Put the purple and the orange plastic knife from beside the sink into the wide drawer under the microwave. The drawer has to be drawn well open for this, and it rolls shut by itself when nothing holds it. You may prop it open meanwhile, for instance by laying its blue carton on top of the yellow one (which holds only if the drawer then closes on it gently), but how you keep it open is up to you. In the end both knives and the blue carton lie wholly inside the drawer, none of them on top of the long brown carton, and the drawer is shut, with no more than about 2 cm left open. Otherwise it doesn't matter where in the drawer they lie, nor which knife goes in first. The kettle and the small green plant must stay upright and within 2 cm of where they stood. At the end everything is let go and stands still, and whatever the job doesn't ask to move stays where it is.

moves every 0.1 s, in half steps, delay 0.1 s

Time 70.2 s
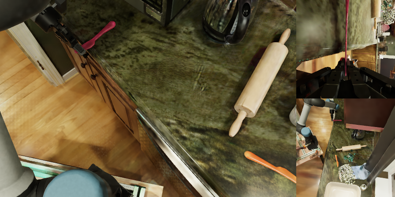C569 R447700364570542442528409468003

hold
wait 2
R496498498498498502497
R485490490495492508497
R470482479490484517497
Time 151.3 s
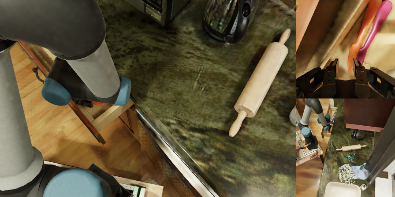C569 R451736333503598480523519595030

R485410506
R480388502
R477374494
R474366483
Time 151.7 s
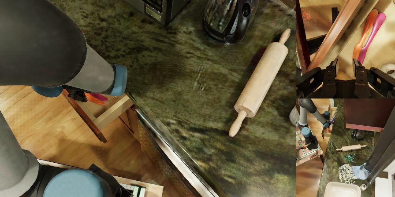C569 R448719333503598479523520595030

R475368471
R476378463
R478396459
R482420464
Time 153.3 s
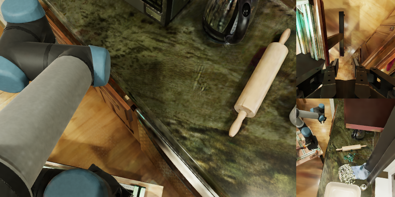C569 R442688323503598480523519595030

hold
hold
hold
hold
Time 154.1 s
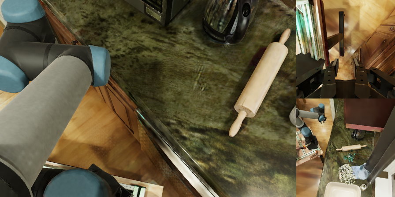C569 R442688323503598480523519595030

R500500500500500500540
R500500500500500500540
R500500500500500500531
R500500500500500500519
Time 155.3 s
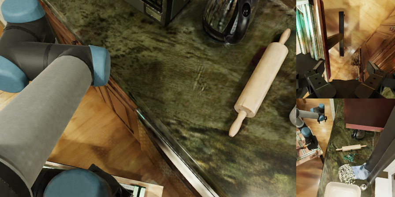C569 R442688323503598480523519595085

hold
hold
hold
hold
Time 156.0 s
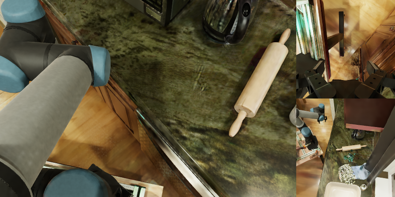C569 R442688323503598480523519595085

done
